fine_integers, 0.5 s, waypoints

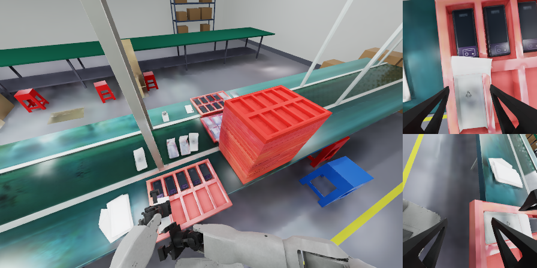R 238 233 34, 1 75 -66, 84 36 41, 86. L 375 283 59, 41 12 -90, 29 -96 0, 79. Base. Camera 158 59 883, 69 0 -72, 0 -100 0
23790,23314,3394,-12200,-22466,-10191,8571,37480,28345,5857,-29767,-4351,-6657,7935,0,0,0

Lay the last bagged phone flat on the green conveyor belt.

23870,23233,3234,-12312,-22467,-10272,8632,37117,28312,5646,-29767,-4351,-6657,8000,0,0,-4
